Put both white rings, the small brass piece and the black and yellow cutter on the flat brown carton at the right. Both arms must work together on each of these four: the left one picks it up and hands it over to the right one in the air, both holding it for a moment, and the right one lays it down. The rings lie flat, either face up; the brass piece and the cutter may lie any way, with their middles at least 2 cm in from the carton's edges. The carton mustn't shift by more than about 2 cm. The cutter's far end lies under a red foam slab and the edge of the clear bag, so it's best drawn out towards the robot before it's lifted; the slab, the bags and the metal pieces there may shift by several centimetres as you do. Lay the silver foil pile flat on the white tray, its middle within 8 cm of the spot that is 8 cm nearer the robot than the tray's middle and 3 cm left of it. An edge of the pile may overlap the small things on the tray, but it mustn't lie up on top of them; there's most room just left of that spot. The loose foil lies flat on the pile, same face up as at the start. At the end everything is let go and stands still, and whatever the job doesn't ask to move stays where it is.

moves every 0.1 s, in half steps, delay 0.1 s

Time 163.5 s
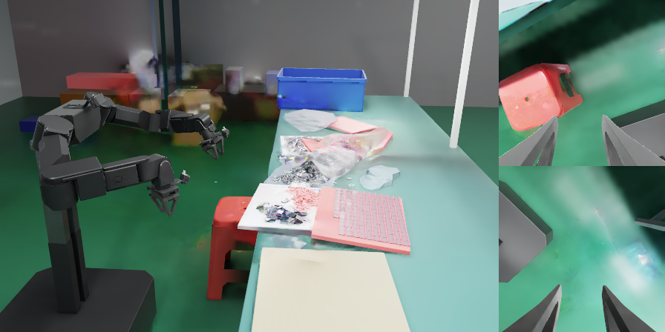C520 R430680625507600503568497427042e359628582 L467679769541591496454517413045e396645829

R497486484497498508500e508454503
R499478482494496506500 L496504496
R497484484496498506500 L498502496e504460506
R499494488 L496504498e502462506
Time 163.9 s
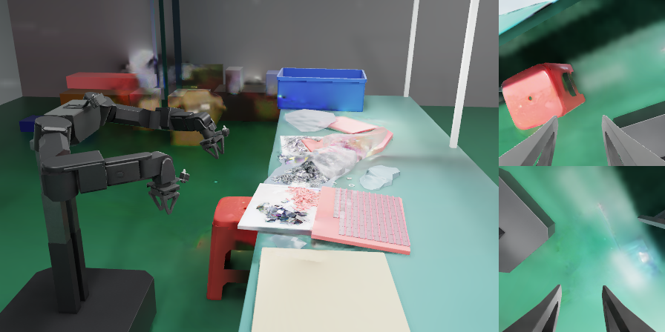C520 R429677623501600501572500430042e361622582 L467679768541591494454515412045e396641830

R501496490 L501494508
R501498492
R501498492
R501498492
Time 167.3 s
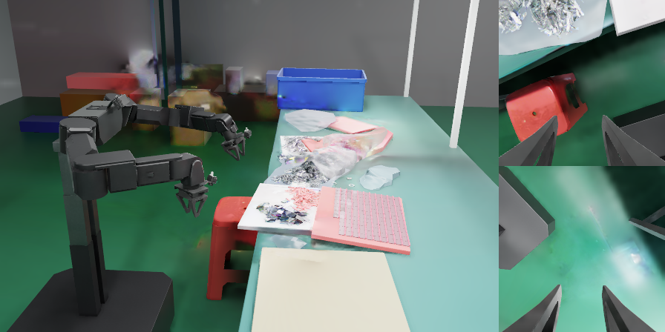C520 R453677617500600500571500430042e385619578 L492678765542591497455517412046e421637826

B520497500
B520496500
B520496500
B520496500
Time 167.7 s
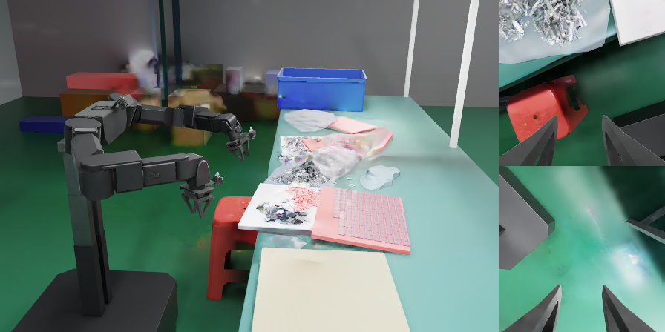C520 R459677616500600500571500430042e391619577 L497678764542591497455517412046e426637825

B521497500
B521497500
B521497500
B521497500
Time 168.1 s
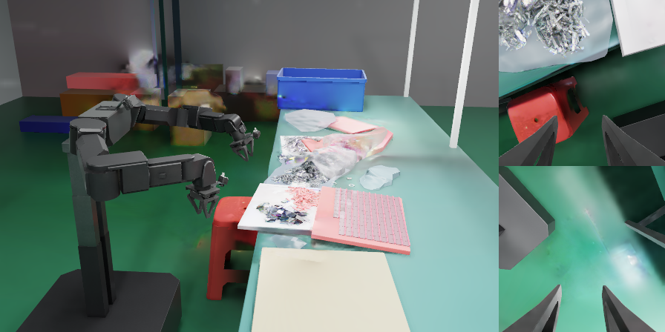C520 R463677615500600500571500430042e395619576 L501678763542591497455517412046e430637824

B520497500
B520497500
B520497500
B520497500
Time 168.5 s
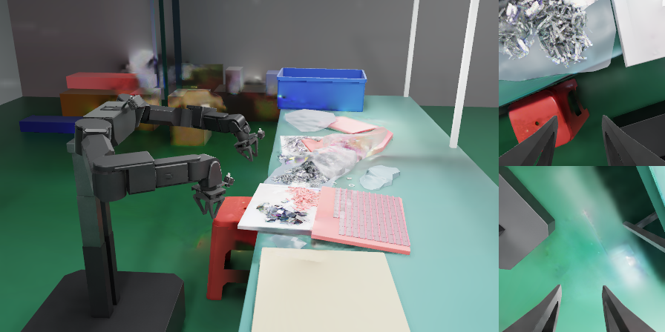C520 R468677614500600500571500430042e400619575 L506678762542591497455517412046e435637823

B520497500
B521497500
B521497500
B521497500
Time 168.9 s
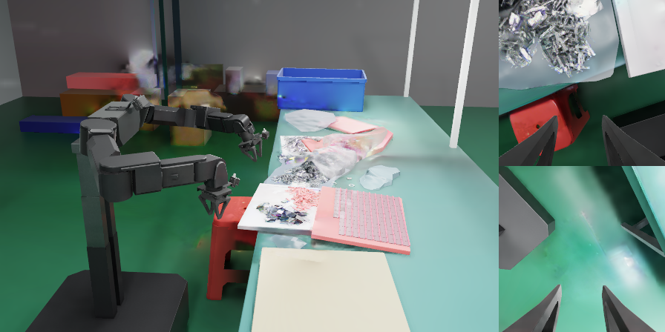C520 R473677613500600500571500430042e405619574 L512678761542591497455517412046e441637822

B521497500
B520497500
B520497500
B520497500
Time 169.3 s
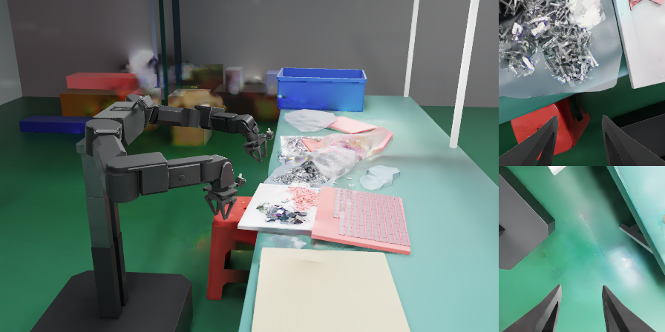C520 R477677612500600500571500430042e409619573 L516678760542591497455517412046e445637821

B520497500
B520497500
B521497500
B521497500
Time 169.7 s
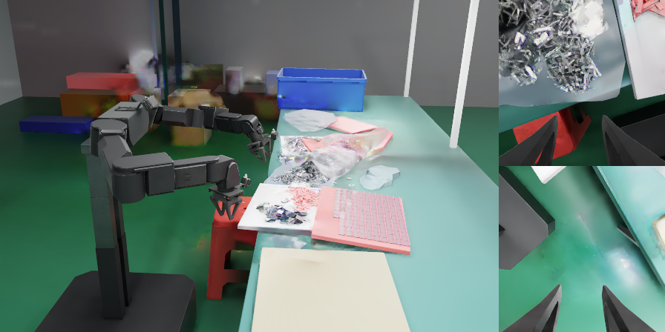C520 R482677611500600500571500430042e414619572 L521678759542591497455517412046e450637820

B521497500
B521497500
B520497500
B520497500
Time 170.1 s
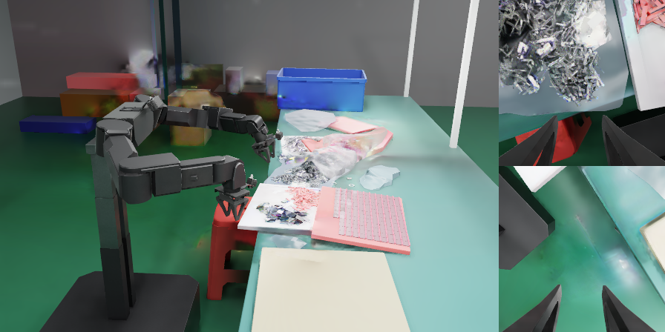C520 R487677610500600500571500430042e419619571 L526678759542591497455517412046e455637819

B520497500
B520496500
B520496500
B521496500
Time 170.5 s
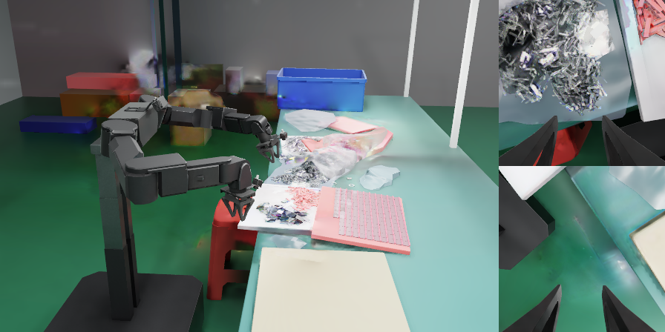C520 R492677609500600500571500430042e424619570 L531678757542591497455517412046e460637818

B521497500
B521497500
B521497500
B520497500
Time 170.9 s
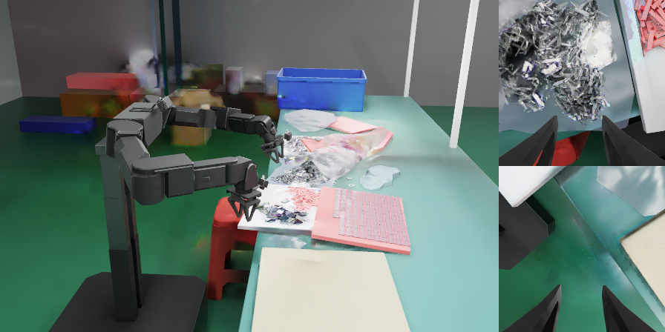C520 R496677609500600500571500430042e428619569 L535678757542591497455517412046e464637817

B520497500
B520497500
B520497500
B521497500
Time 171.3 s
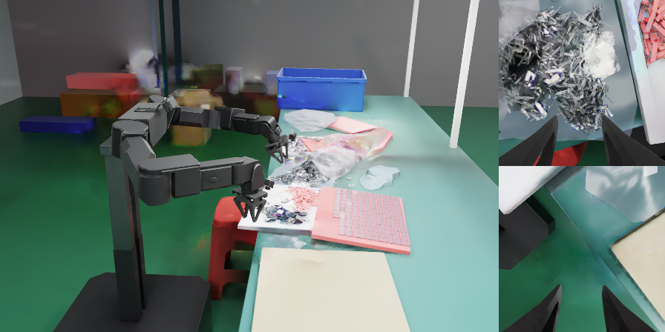C520 R501677608500600500571500430042e433619568 L540678756542591497455517412046e469637816

B521497500
B521497500
B521497500
B520497500
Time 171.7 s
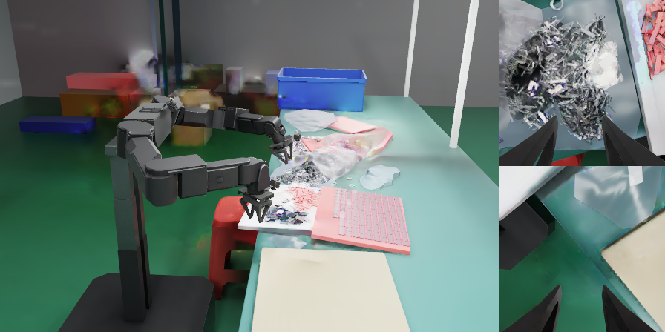C520 R506677607500600500571500430042e438619567 L545678755542591497455517412046e474637815

B520497500
B520497500
B520497500
B520497500
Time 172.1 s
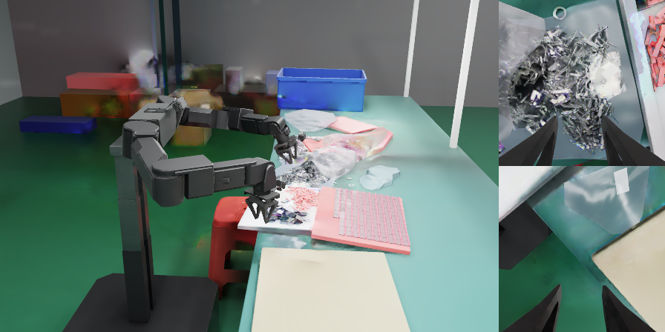C520 R511677606500600500571500430042e443619566 L549678754542591497455517412046e478637815

B521497500
B521497500
B521497500
B521497500
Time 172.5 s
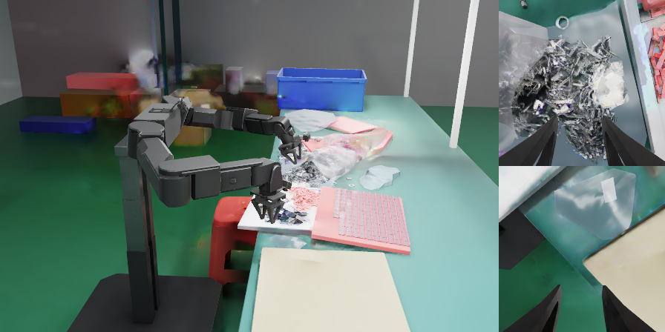C520 R516677605500600500571500430042e448619565 L555678753542591497455517412046e484637813

B520497500
B520497500
B520497500
B520497500
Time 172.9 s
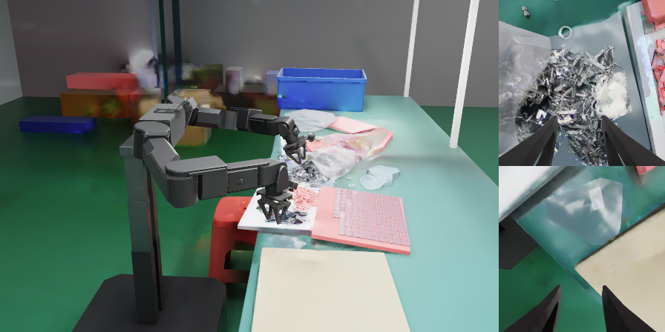C520 R521677604500600500571500430042e453619564 L559678752542591497455517412046e488637813

B520496500
B521496500
B521496500
B521497500
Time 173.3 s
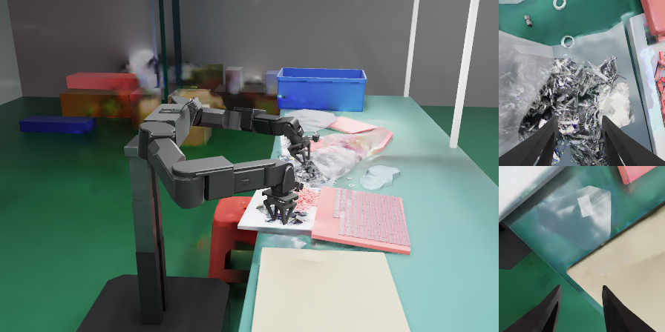C520 R525677603500600500571500430042e457619563 L564678751542591497455517412046e493637812

B521497500
B520497500
B520497500
B520497500
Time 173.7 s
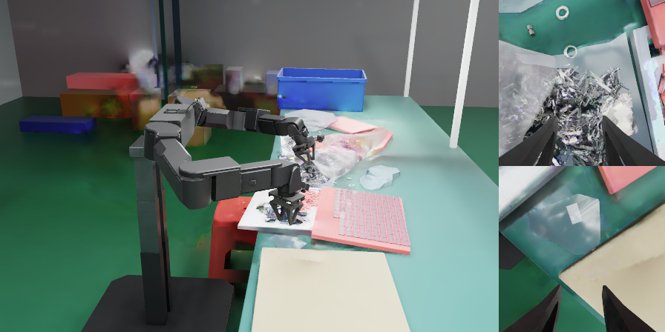C520 R530677602500600500571500430042e462619563 L568678750542591497455517412046e497637811

B520497500
B520497500
B521497500
B521497500
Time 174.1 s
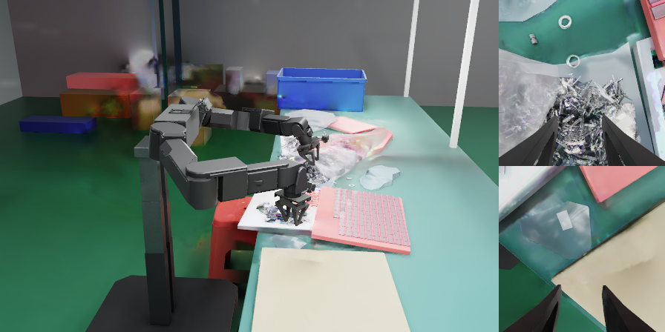C520 R534677601500600500571500430042e466619562 L573678749542591497455517412046e502637810

B521497500
B521497500
B520497500
B520497500
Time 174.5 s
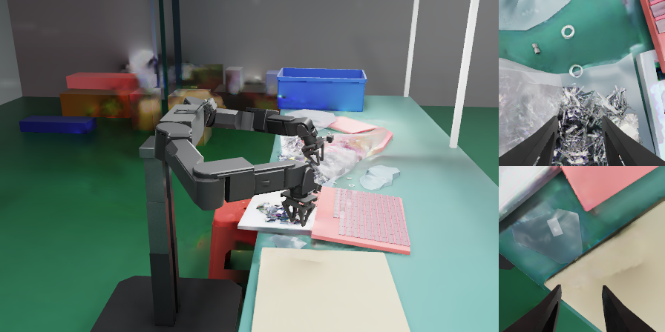C520 R540677600500600500571500430042e472619561 L579678748542591497455517412046e508637809

B520497500
B520497500
B520497500
B521497500
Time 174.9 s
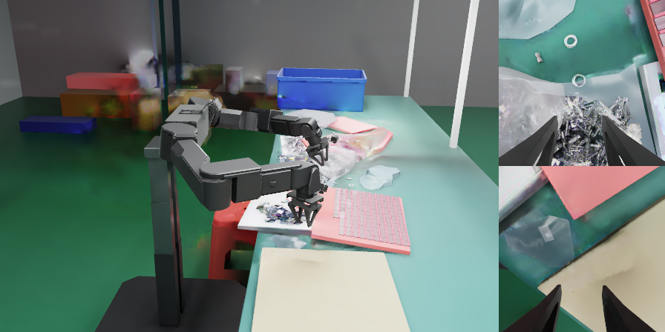C520 R545677599500600500571500430042e477619560 L583678747542591497455517412046e512637808

B521497500
B521497500
B521497500
B520497500
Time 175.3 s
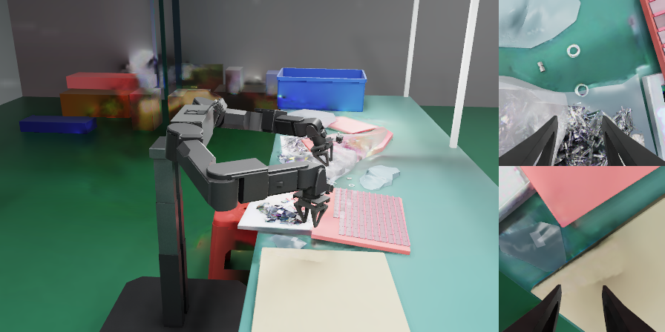C520 R549677598500600500571500430042e481619559 L588678746542591497455517412046e516637807

B520497500
B520497500
B520496500
B516497500
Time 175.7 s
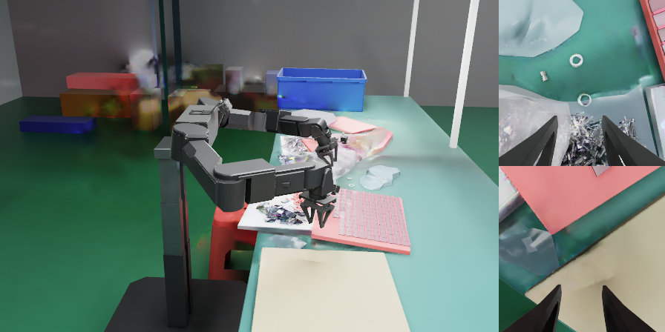C520 R554677597500600500571500430042e485619558 L592678745542591497455517412046e521637806

B511498500
B506498500
hold
hold
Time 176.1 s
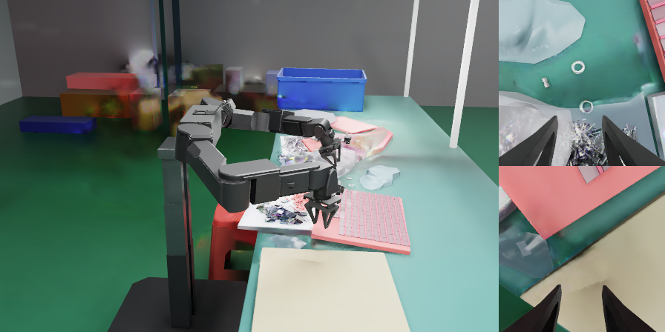C520 R556677597500600500571500430042e488619557 L595678745542591497455517412046e524637805

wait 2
L516512497501500510500
L530522496502500522500
L548528494502496528500
L556526500502494528500e552466446
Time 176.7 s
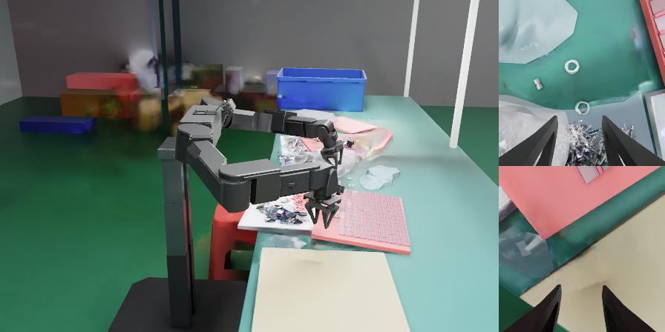C520 R556677597500600500571500430042e489619557 L597682743532595496451513414046e527637802

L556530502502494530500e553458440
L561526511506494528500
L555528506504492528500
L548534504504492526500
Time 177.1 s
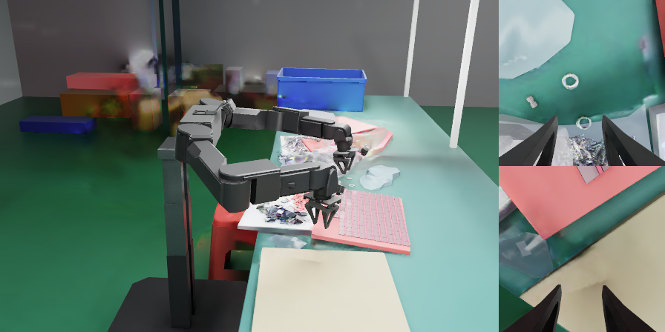C520 R556677597500600500571500430042e488619557 L606688741509600498449503414046e538631789

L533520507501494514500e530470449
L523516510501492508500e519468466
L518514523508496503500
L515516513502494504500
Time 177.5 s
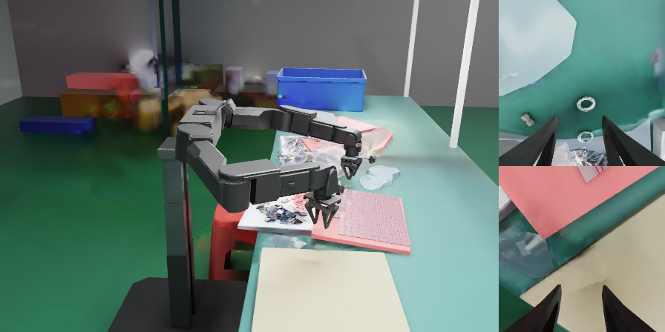C520 R556677596500600500571500430042e488619557 L611692741501600499450500413046e543629781

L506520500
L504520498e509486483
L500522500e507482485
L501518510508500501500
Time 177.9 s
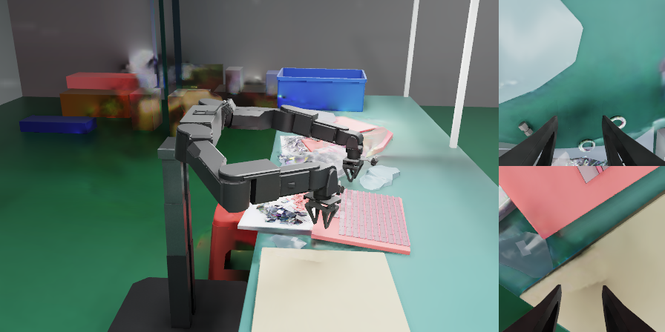C520 R556677596500600500571500430042e488619557 L611697741499600497451497413046e544628778

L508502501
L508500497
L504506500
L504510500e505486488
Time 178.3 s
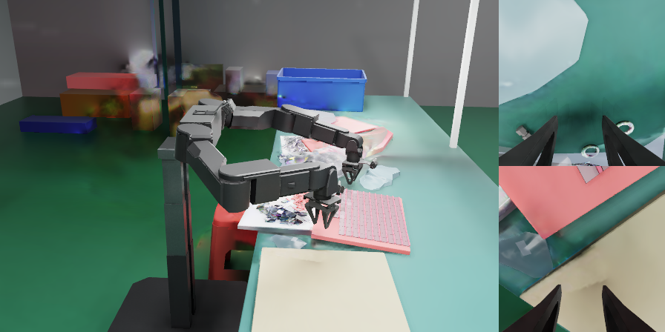C520 R556677596500600500571500430042e488619557 L611698741499600499451499413046e545627777

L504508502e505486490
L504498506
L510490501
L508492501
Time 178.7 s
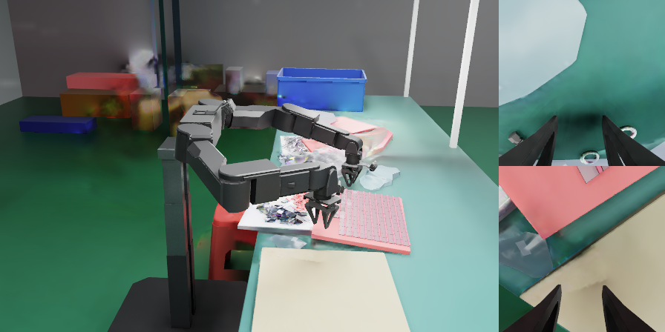C520 R556677596500600500571500430042e488619557 L610701741498600499451498413046e545627776

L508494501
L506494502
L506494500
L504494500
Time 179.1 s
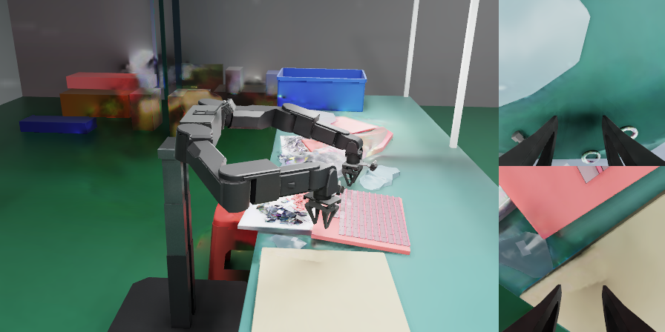C520 R556677596500600500571500430042e488619557 L611700741499600500451499413046e545626776

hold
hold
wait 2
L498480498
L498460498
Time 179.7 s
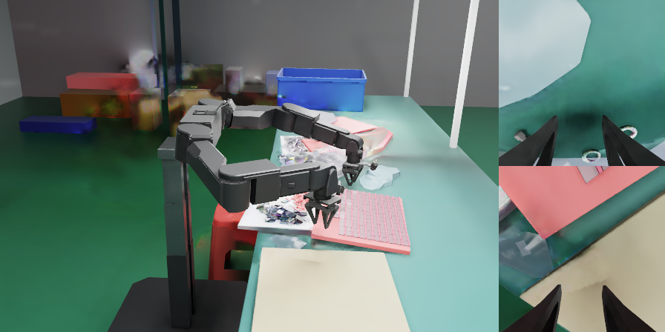C520 R556677596500600500571500430042e488619557 L611699742499600500452499412046e545625776

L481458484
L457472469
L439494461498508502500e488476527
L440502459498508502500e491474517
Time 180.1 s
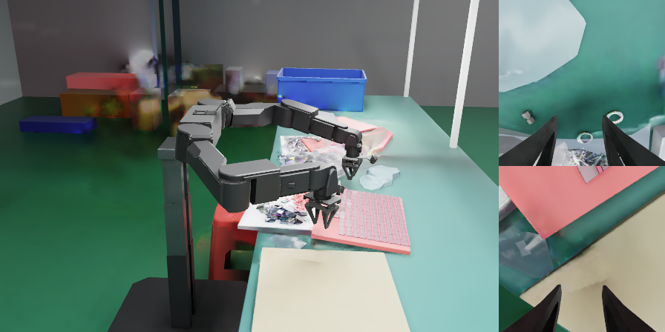C520 R556677596500600500571500430042e488619557 L607693738501600499454500411046e544621779

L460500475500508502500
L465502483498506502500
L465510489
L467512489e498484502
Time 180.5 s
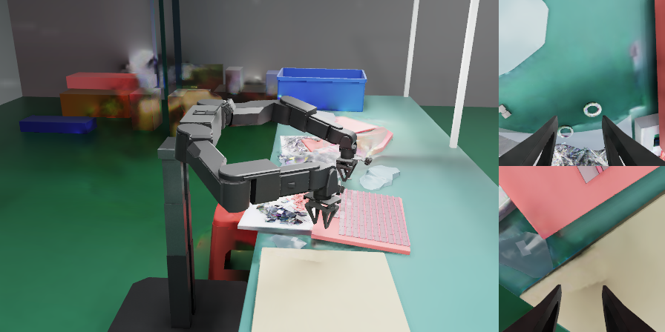C520 R556677596500600500571500430042e488619557 L602692734501600500452501412046e543619780

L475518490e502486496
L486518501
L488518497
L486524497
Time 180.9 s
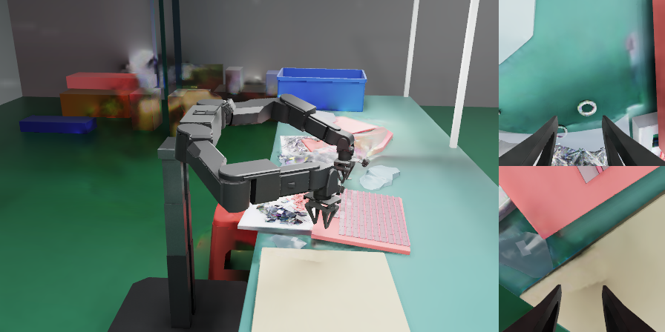C520 R556677596500600500571500430042e488619557 L601694733502600500452500412046e543617780

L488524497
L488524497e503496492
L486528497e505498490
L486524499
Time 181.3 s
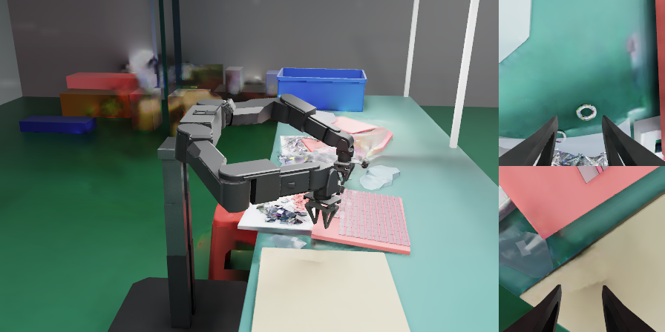C520 R556677596500600500571500430042e488619557 L600697733502600499452500412046e543617779

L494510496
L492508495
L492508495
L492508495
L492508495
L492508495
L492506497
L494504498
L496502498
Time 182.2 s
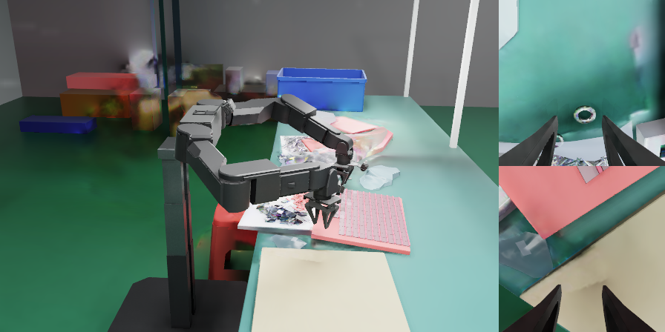C520 R556677596500600500571500430042e488619557 L600698733501600500451500413046e544617778

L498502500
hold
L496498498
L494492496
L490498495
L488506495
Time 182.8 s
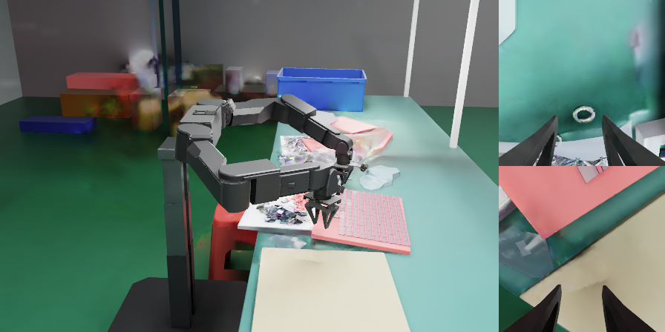C520 R556677596500600500571500430042e488619557 L599698732500600500451500413046e544617778

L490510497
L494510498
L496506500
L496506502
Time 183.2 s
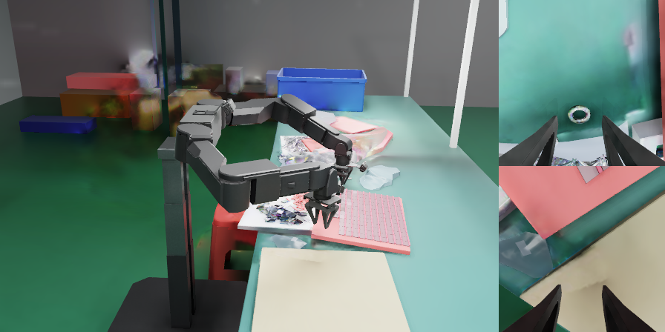C520 R556677596500600500571500430042e488619557 L599699732501600499451500413046e544617778

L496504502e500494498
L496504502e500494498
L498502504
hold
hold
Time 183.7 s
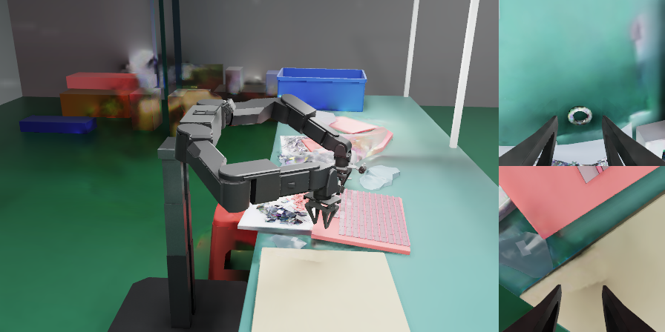C520 R556677596500600500571500430042e488619557 L598701733500600500452500412046e544618778

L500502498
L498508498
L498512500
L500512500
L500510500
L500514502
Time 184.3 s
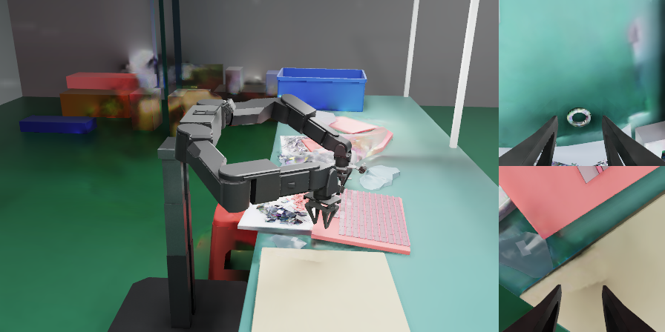C520 R556677596500600500571500430042e488619557 L598701732501600499451500413046e544618778

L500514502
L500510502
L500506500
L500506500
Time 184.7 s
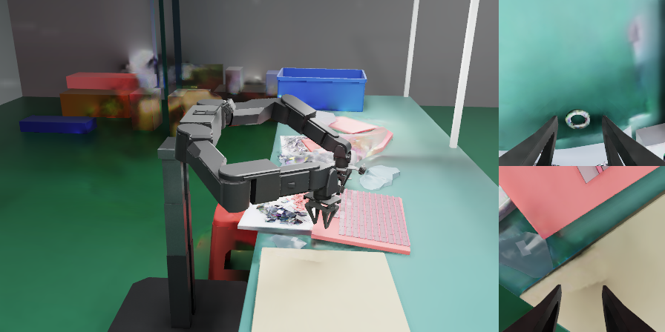C520 R556677596500600500571500430042e488619557 L598701732501600499451499413046e544618778

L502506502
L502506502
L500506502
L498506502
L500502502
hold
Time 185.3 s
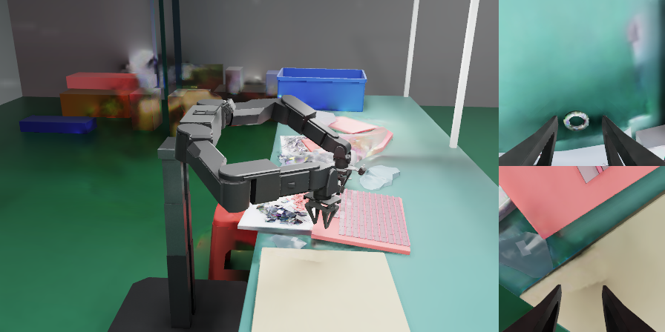C520 R556677596500600500571500430042e488619557 L597702732500600499451500413046e544618778

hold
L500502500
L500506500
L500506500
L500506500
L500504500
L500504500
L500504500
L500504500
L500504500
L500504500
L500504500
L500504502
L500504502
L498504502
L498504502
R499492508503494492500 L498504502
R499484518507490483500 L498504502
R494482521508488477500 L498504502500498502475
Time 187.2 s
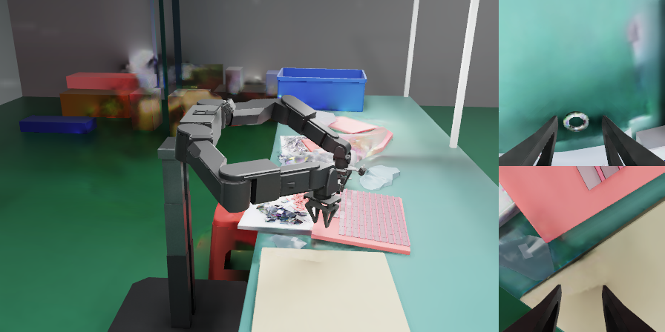C520 R557677599504600503573499432042e488619557 L597702732501600499451500413046e544618778

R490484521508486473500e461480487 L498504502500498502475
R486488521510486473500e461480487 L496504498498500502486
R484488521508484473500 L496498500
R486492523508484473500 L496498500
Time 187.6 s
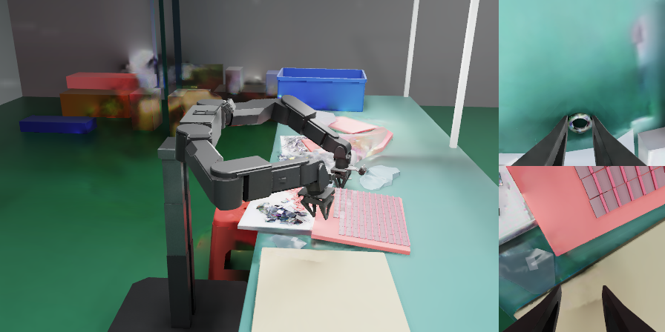C520 R557673605523597511578489439042e482617555 L598702732501600499451500413025e544619778

R484494525510484475500 L496498502
R484496529510484475500 L496468500498500500506
R482500525510486477500 L494438498
R482498529512484479500 L489420491483500491500
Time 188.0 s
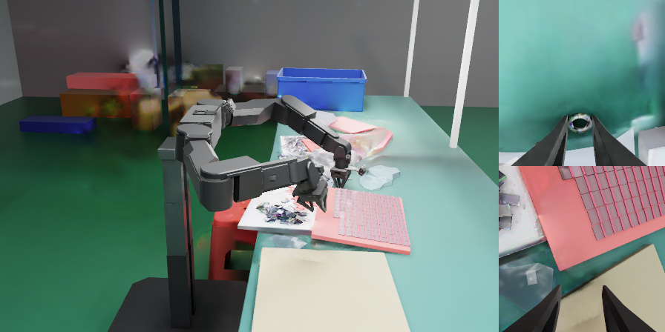C520 R557670611540589522581476447042e476617553 L597702732499600500451500413025e544618779

R482496529512482479500 L485410483471502482500
R482496531512482479500 L471424484467504483500
R482496531512484479500 L462440481467504485500
R483496537513482481500 L460444475467504485500
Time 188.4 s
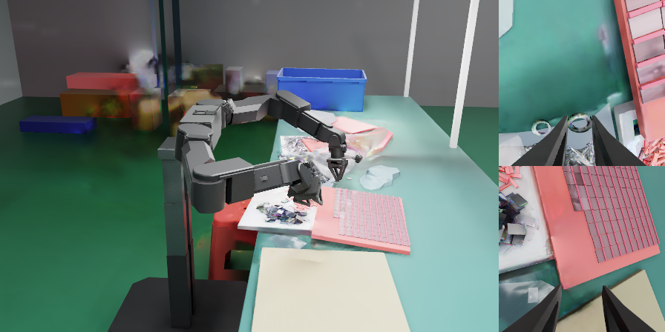C520 R555667619552576538583465456042e471617552 L594690729510598481450488414025e537614790

R481496540513480483500 L460444477467504485500
R481494542515480483500 L458444477467506485500
R481496542515478485500 L456448477467506487500
R481496542515478487500 L450452476467506491500
